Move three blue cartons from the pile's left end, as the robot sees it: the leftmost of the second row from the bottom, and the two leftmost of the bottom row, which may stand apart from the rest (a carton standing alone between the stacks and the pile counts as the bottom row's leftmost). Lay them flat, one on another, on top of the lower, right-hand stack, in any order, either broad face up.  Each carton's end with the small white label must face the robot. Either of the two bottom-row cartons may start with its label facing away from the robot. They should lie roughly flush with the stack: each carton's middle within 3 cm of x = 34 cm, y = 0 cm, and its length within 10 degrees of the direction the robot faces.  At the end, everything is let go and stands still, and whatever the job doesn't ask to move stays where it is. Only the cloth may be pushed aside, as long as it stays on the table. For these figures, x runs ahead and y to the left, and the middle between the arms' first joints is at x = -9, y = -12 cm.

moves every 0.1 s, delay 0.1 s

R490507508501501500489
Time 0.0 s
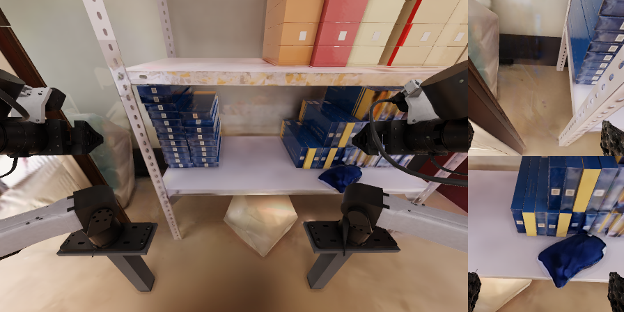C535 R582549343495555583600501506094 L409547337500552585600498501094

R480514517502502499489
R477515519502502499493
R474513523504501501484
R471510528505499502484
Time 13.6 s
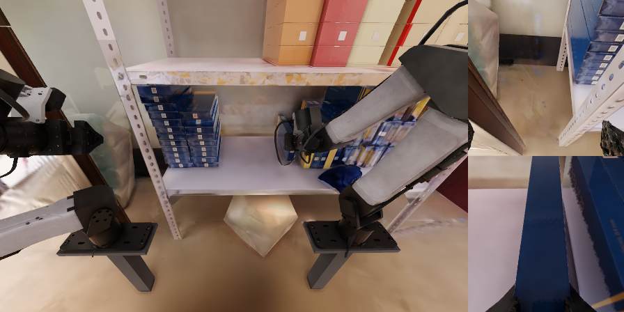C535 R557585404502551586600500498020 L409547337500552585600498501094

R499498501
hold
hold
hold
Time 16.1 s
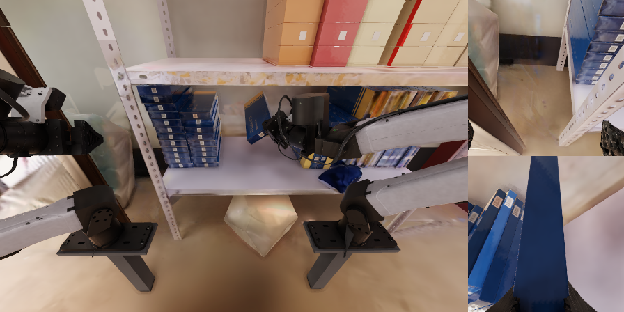C535 R522554380459519589559580510020 L409547337500552585600498501094

R485487478495499524490
R485484479496499525490
R486480480496499526490
R487476480496499526490
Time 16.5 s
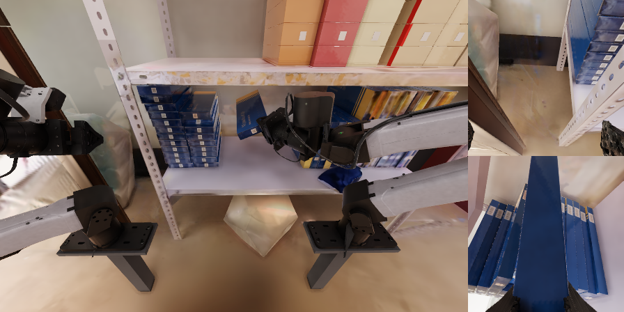C535 R517548373452512587540591509020 L409547337500552585600498501094

R490472481496499527490
R491468481496499527490
R483465482497498526490
R473463483497498525490
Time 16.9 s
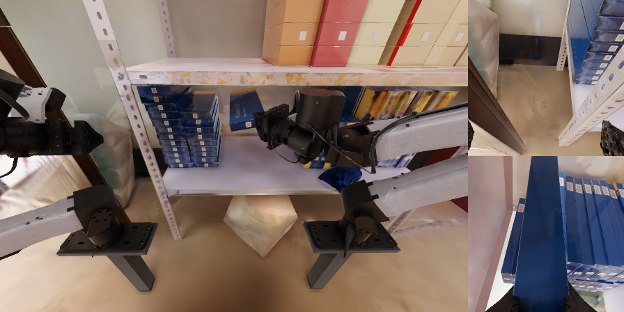C535 R512541366448502585514599507020 L409547337500552585600498501094

R478474490497499517490
R486488497498500509490
R497499502499501502490
R498504503
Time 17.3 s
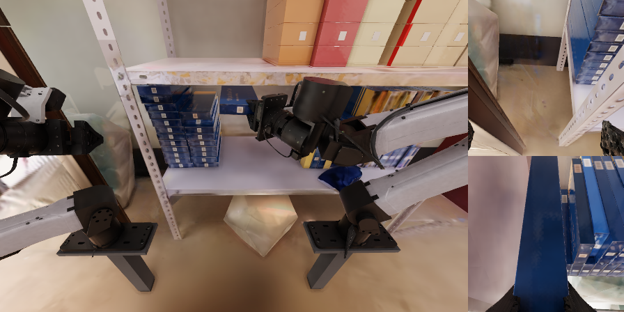C535 R507531362447492585493600505020 L409547337500552585600498501094

R495507501499499496490
R494508501499498495490
R494508500499498495490
R495507500499498496490
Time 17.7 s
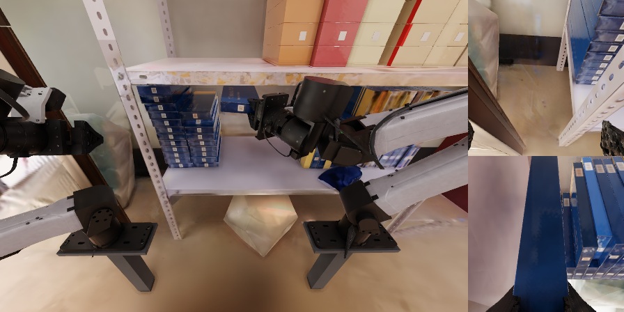C535 R508531362448492585492600505020 L409547337500552585600498501094

R496506499499498496490
R496504499500499497490
R497503499
R497502499
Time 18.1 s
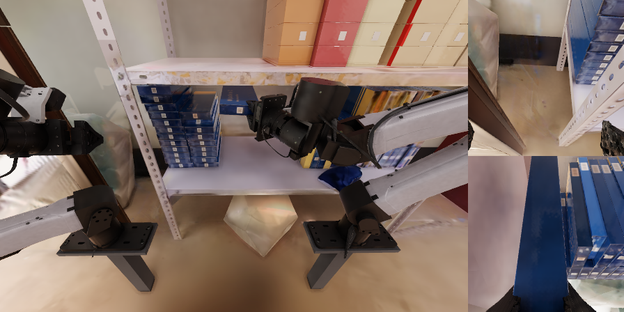C535 R507533362448494585495600504020 L409547337500552585600498501094

hold
hold
hold
hold
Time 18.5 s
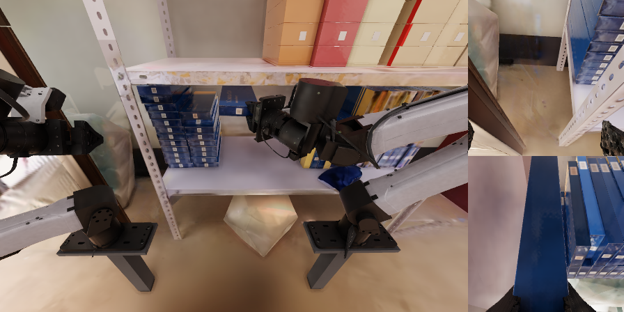C535 R506533362448494585495600504020 L409547337500552585600498501094

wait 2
R489496500501499500490
R478492500502498500490
R465490502
R459487501502498503490
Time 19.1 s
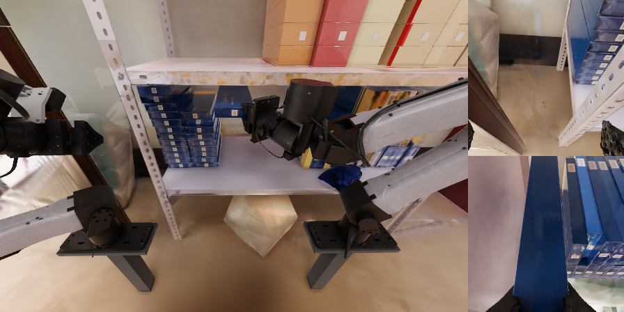C535 R502534363447496585499600504020 L409547337500552585600498501094

R468487500502498505490
R468488500501499506490
R467489501501500506490
R470489501501500505490
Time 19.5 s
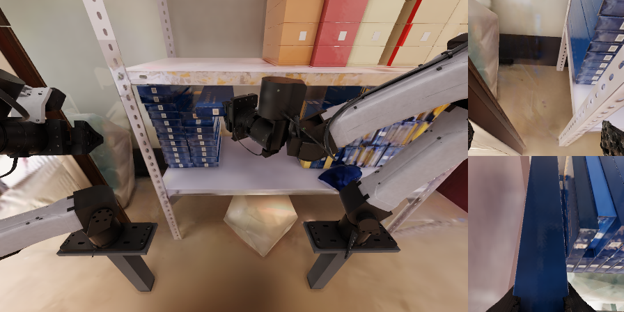C535 R490533364445496584500600505020 L409547337500552585600498501094

R469492503501501505490
R468493505501501504490
R473493505501502504490
R483499513500502502490
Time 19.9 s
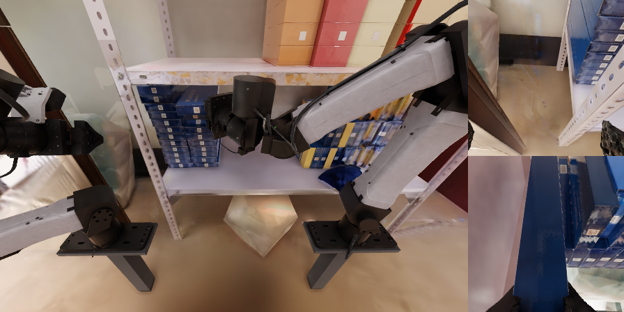C535 R478533366444495583499600505020 L409547337500552585600498501094

R492504521500502501490
R494508529500501500490
R496512534500501499490
R497515526
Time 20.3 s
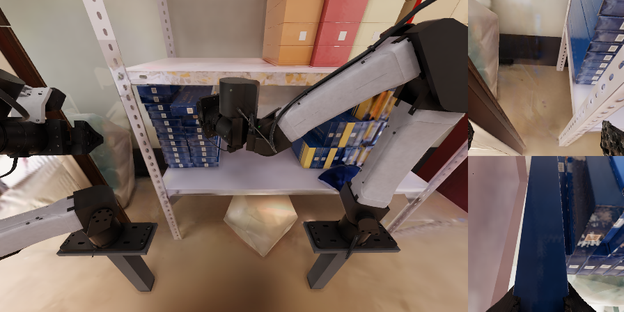C535 R474536372446497584502600505020 L409547337500552585600498501094

R496515516
R495515508499498504490
R497515505499499504490
R500514504498500503490
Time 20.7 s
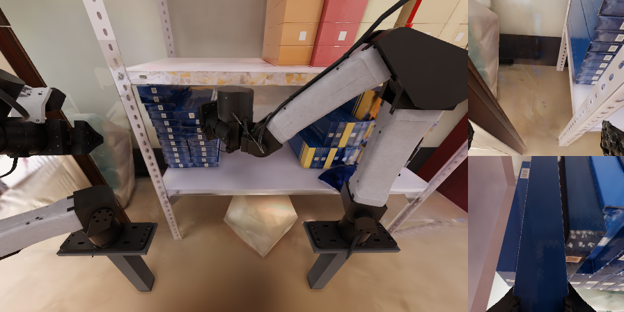C535 R472541377445498584503600504020 L409547337500552585600498501094

R502513503
R503512503498501501539
R504512502498501500539
R504512502498501499530
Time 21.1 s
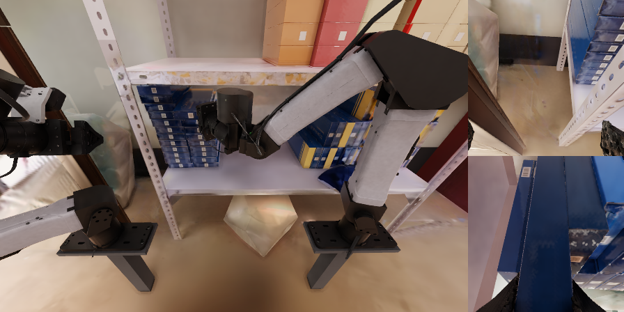C535 R472541378445495583499600505042 L409547337500552585600498501094

R503519502497501496500
R502521502496500495500
R502520501497500495500
R502517500497500495500
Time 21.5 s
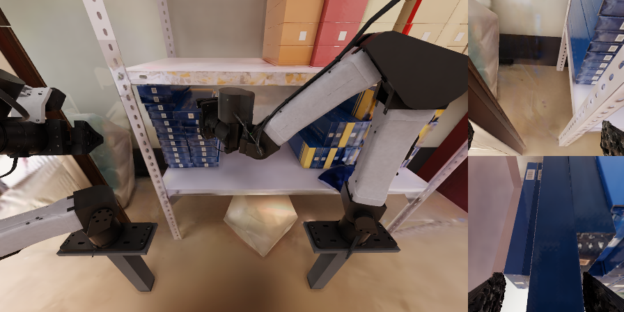C535 R472541378446494584497600505058 L409547337500552585600498501094

R499511486498503496500
R497507475498506497500
R497504469498507498500
R499503471499509498500
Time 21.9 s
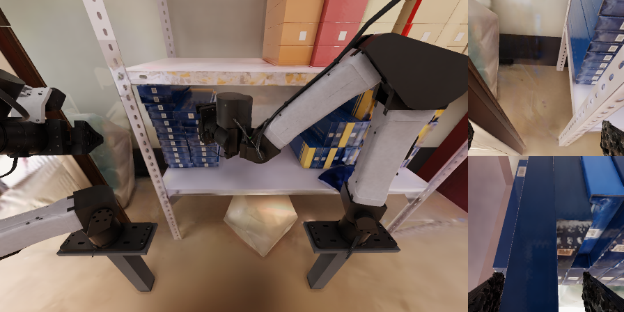C535 R471544374445497584499600503058 L409547337500552585600498501094

R504501484499510499500
R504498490499513499500
R501494492499513500500
R498491491500513501500
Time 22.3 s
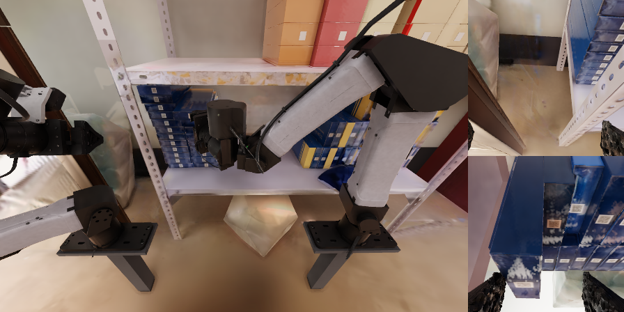C535 R470546367450499587501600502058 L409547337500552585600498501094

R498489492500512501500
R500490493500512500500
R501490493499511500500
R501491492499509500460
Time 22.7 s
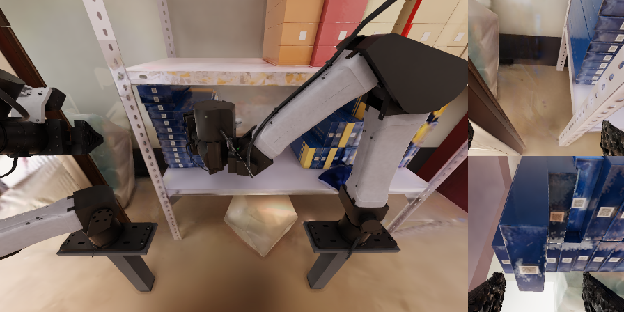C535 R469545365457499590501600502058 L409547337500552585600498501094

R502494492500507500460
R502496494500505499477
R502496496500504499500
R501495497500504500500
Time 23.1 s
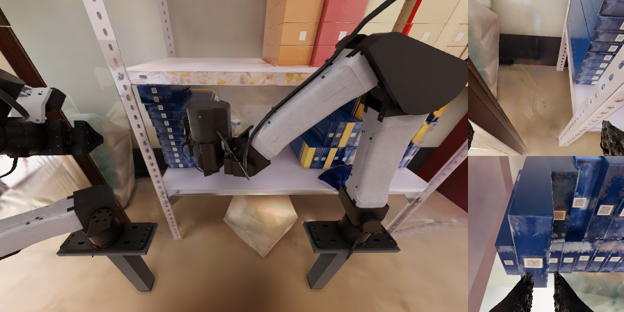C535 R469544364461499592501600501017 L409547337500552585600498501094

R501494497500503500500
R500494497
R500494496
R500494497
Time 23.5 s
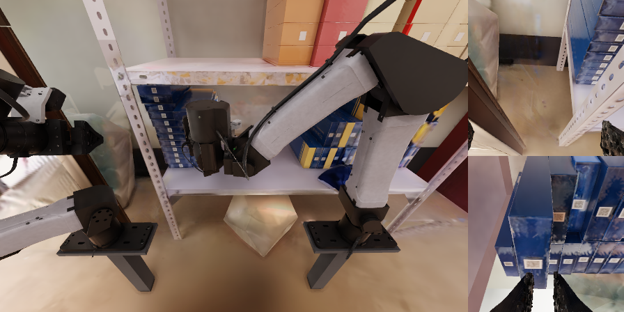C535 R469544363462499592501600501017 L409547337500552585600498501094

R500496498
R501498500
hold
hold
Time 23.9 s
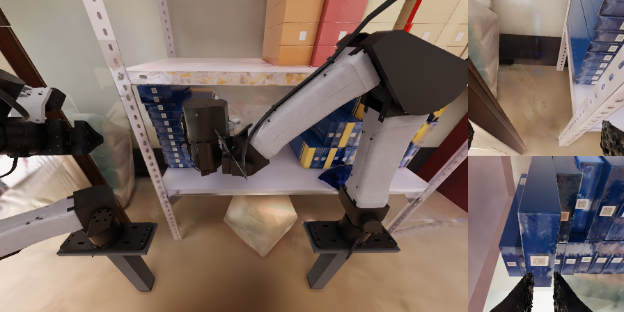C535 R469543363463499593501600501017 L409547337500552585600498501094

hold
hold
R492498502
R484498505
R484499512
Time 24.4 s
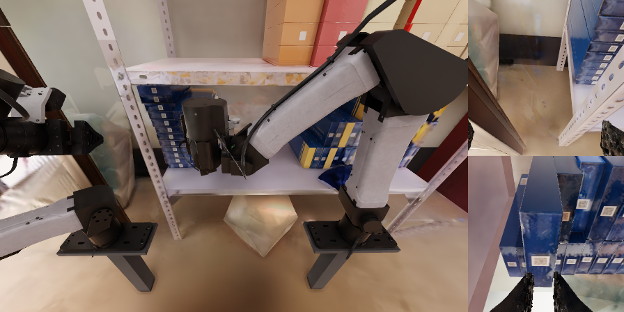C535 R468542363463499593500600501017 L409547337500552585600498501094

R489504519
R495506527
R497505534
R495504533
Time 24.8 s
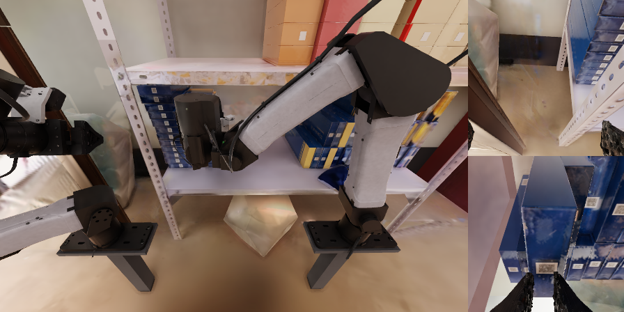C535 R466541368466499594499600501017 L409547337500552585600498501094

R494505529500497498500
R494505525500497498500
R495505517500497498500
R495506515500497498500
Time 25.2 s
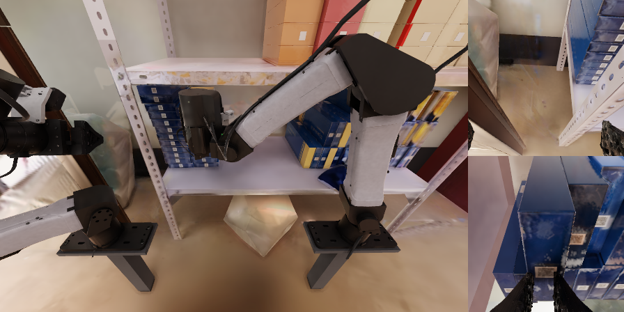C535 R466541375466499594499600501017 L409547337500552585600498501094

R496506515500497498500
R496505516500497498500
R497505517500497498500
R497505516500498498500
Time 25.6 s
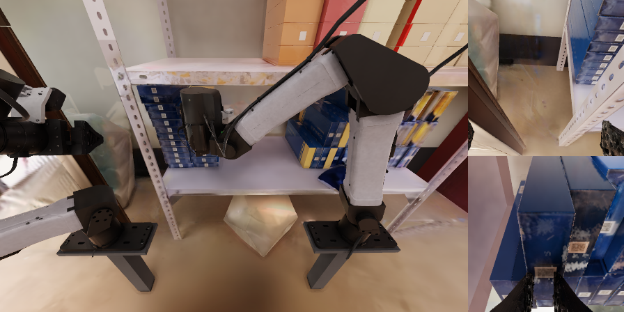C535 R465541378465499594499600501017 L409547337500552585600498501094

R497506516
R497506514
R498506512500498498500
R498506509500498498500
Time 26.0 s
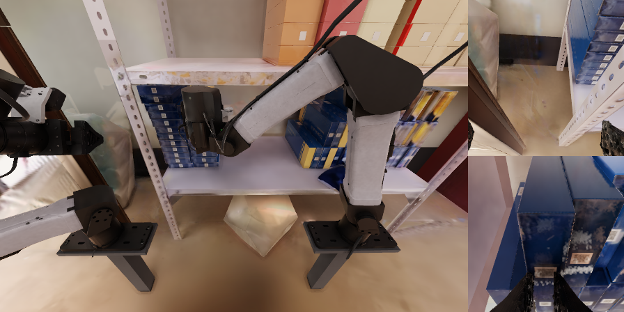C535 R465541381465499594499600501017 L409547337500552585600498501094

R498505508
R498505508
R498505508
R499505506
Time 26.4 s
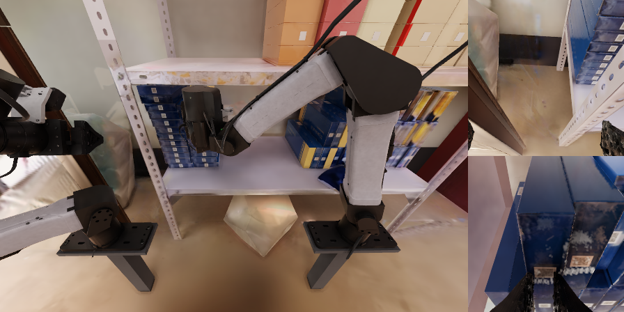C535 R465542382465499593499600501017 L409547337500552585600498501094

R499504504
R499502501
hold
hold
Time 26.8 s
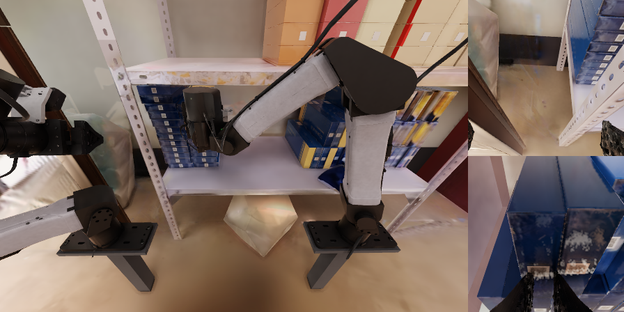C535 R464543383464499593500600501017 L409547337500552585600498501094

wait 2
R504505486
R508510472
R511513465
R525510469501500494506
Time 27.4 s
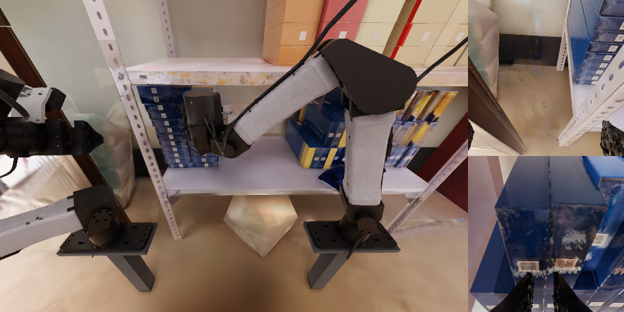C535 R464546380462501593504600500017 L409547337500552585600498501094

R539499481502501491506
R544490492502502492500
R546487499502501490500
R546496505502501486500
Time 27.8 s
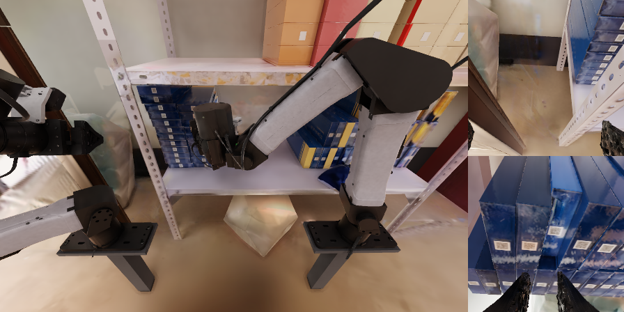C535 R472550374460505592515599501022 L409547337500552585600498501094

R542505506501500484500
R541509504500498482507
R540509501500497481507
R539508500500497482500
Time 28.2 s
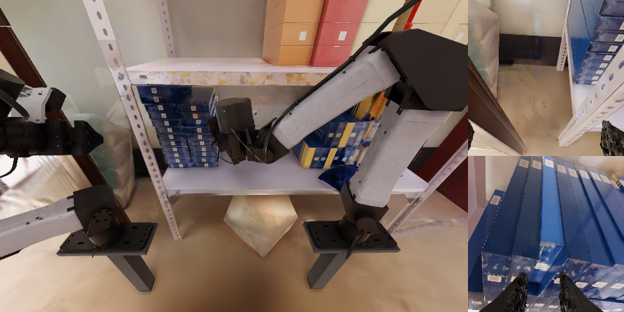C535 R485552377463511592531595501027 L409547337500552585600498501094

R540509500500497482500
R542511500500496481500
R541512499500497481500
R542511499500497481508
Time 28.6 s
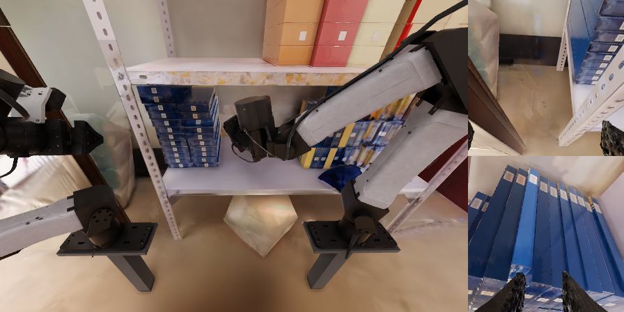C535 R497555379464518592547588501029 L409547337500552585600498501094

R541512498500496481508
R542513498500497481500
R543514498500497481500
R542515497500496480500
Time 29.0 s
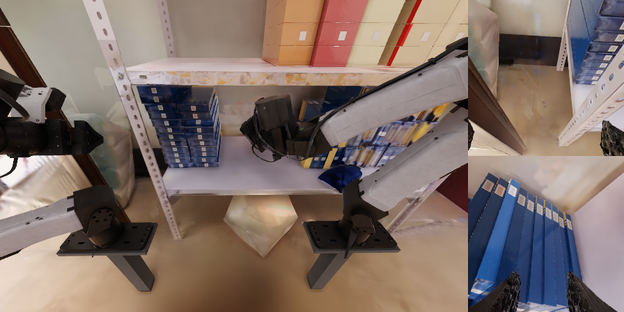C535 R510558381467524591562578502036 L409547337500552585600498501094

R541516497500496480500
R541517496500496480507
R540519495499496479507
R536518495499496481500
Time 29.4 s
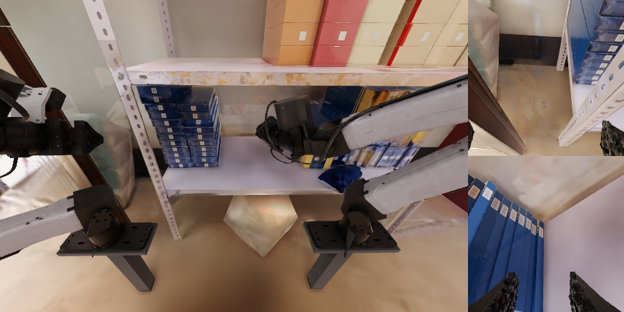C535 R523562382472530591576565502041 L409547337500552585600498501094

R537518495499496480500
R538519495498496478500
R533517495499497481500
R534517492499497481500
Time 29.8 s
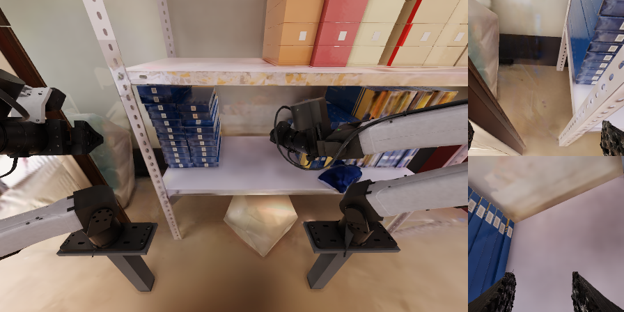C535 R536566383478537590587549501043 L409547337500552585600498501094

R536519490499496480500
R537517490499497481500
R536518488500497481500
R533520486500496481500
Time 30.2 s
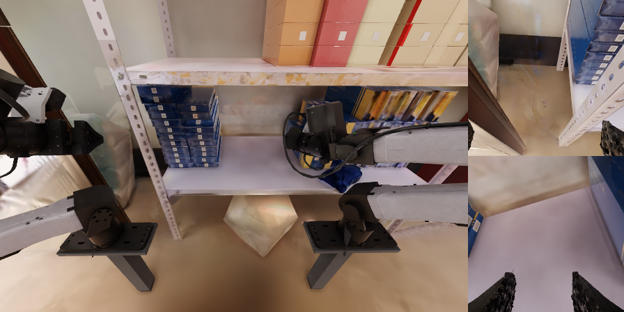C535 R548570382485541590595532501043 L409547337500552585600498501094

R532521486500496482500
R523517489500496486500
R516516492500496488500
R511516494501496490500
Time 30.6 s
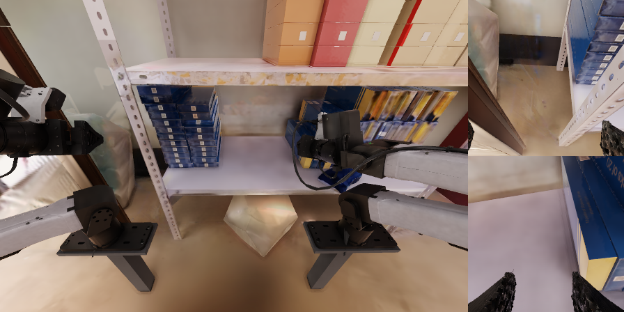C535 R559574379492542590599517500043 L409547337500552585600498501094

R511516496501497491500
R510513497502498493500
R507508499503498495500
R505505499503498496500
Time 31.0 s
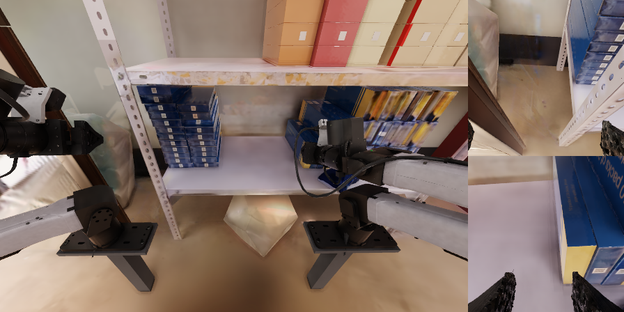C535 R564579378496545589600507501043 L409547337500552585600498501094

R504503500504498497500
R504501501505498497500
R505502501505499498500
R503499501506499499500
